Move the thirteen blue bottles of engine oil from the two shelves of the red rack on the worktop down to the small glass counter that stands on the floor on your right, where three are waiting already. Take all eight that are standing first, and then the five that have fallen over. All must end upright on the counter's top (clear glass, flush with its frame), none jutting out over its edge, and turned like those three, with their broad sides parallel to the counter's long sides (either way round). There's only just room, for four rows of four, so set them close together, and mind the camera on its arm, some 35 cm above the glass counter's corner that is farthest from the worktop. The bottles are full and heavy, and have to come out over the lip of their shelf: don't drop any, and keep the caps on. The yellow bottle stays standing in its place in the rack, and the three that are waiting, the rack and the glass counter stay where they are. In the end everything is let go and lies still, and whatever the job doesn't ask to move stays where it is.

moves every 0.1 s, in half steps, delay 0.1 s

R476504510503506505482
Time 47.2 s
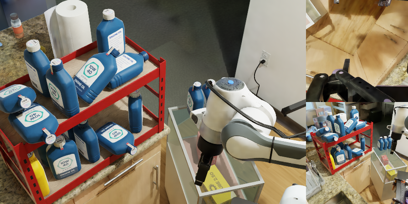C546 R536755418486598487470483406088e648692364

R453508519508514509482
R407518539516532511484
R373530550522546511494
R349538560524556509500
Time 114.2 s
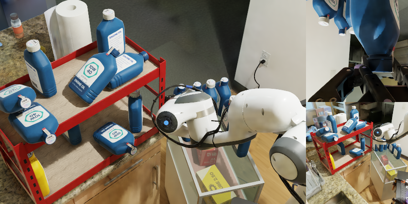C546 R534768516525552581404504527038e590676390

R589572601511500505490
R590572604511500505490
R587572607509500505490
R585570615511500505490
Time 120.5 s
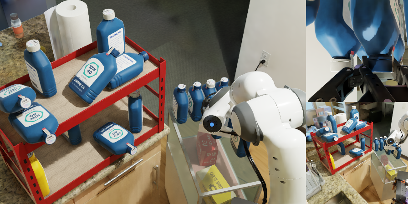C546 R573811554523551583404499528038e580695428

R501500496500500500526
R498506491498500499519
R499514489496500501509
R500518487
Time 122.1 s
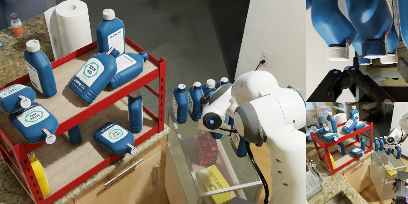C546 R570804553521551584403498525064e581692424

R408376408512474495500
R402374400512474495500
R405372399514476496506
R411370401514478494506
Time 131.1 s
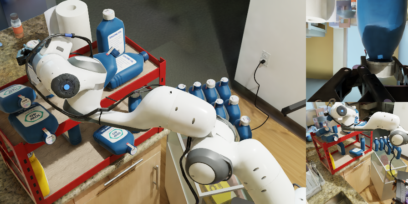C546 R402693502451527583414501449042e540711411

R559414463
R561412462
R561414464
R566416461503500505490
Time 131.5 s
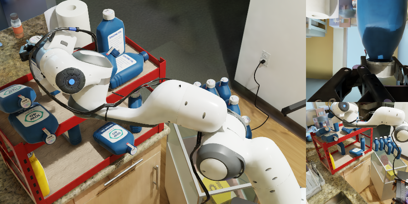C546 R408685498451528583414502449042e546703409

R572416461503498505490
R591416454503492505490
R607414448503488505490
R638416441505486506490
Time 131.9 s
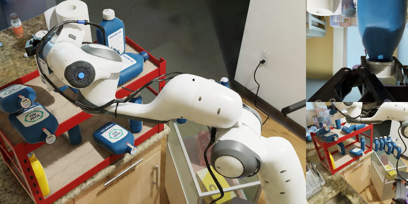C546 R415677493450529582415500447042e555693405

R663424436505488504490
R685434432508492502490
R698444429508494500490
R706460432506498500490
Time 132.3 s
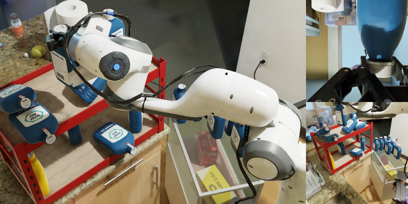C546 R433667486444528578418499442042e574681394

R712470438506502502490
R712496452507510504490
R706518465507516506490
R688552485507524506490e606512375
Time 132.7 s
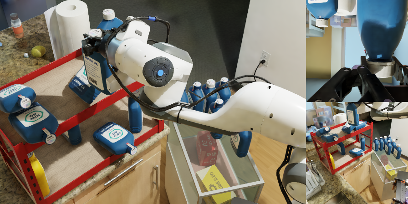C546 R460667479447530580417502445042e593675375

R667574499505530510490
R642592513507536511490
R622600526507538511490
R607600534509540511490
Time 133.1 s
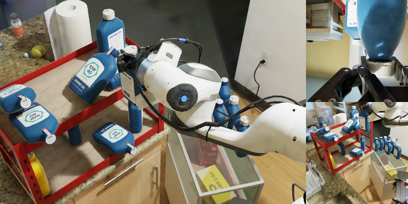C546 R484684481462531587409503459042e603676361

R597596537510540509490
R593590544512538510490
R590584549512534510490
R585580557514530510490
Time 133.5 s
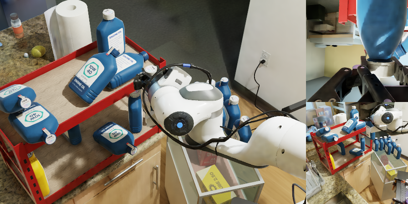C546 R499708487480532593402503478042e600678355

R582578562514526510490
R573578570512520508490
R563582575512516508490
R557584584510512509490
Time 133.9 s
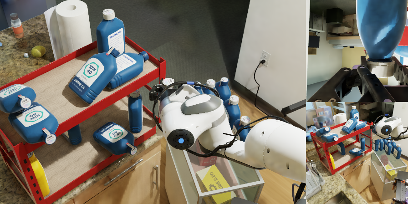C546 R514729496494530595400504492042e595678356

R551586588510510509490
R546586593510506509490
R542588598510504509490
R539590601510502509490
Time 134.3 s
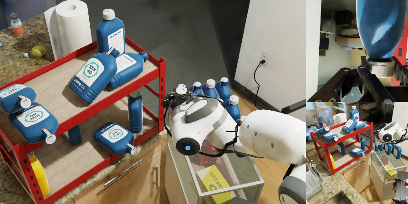C546 R526749506500529596400504499042e591676368

R537592607509500511490
R536594611507498511490
R536594617507496511490
R535596621507496511490
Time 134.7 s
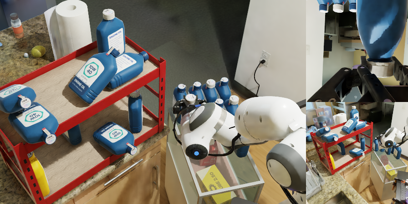C546 R536769517502529596400505501042e589676386

R536598625507496511490
R533598622507496511490
R531598622508496509490
R525584612508498509490
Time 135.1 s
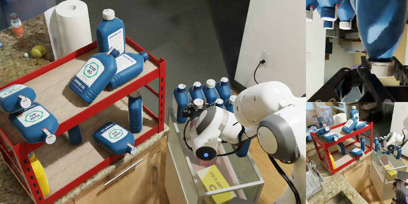C546 R546789530502529596400504501042e589681407

R519570604508498509490
R508546586507496511490
R501524573508496509490
R492498556508496509490
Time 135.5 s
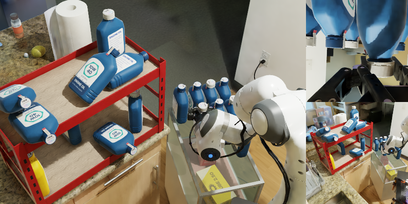C546 R552804540502529596400504501042e590689423

R488480542510496509490
R484468533510496509490
R483464528510496507490
R484464526508496507490
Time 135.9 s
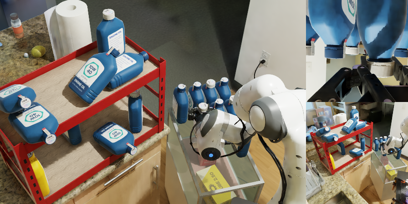C546 R553807543502529596400503501042e590692427

R484464525508496507490
R487470521507496506490
R492478512505498504490
R496490505
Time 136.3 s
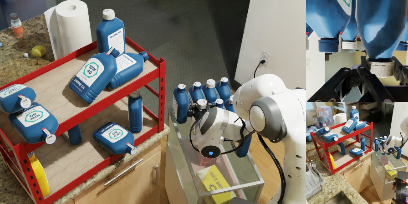C546 R551804546500526597400501500042e590692427

hold
R501500496
R501500496
R501500496
R501500496
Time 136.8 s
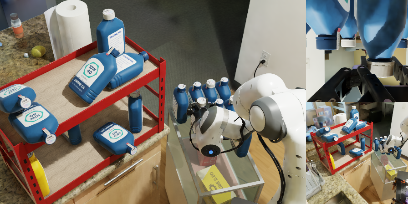C546 R551803547500525597400500500042e590692427

R501500496
R501500496
R501500496
R501498496
R501498496
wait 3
R501496498
R481490507
R463486514498500499490
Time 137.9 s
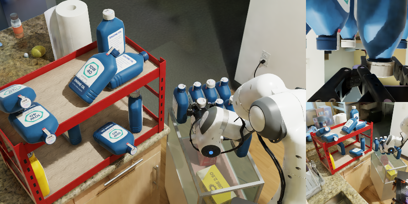C546 R551803547500525597400500500042e590692427

R472498523
R489512530
R517530528e526524533
R534544525494500498490e533526537
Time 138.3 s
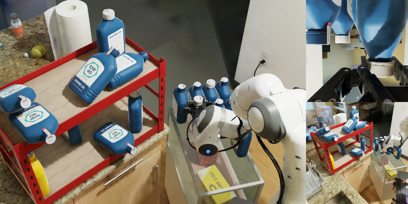C546 R548800548499524597400499499042e589692427

R537548522494500498490
R532548520
R520542516
R508536515e533526535
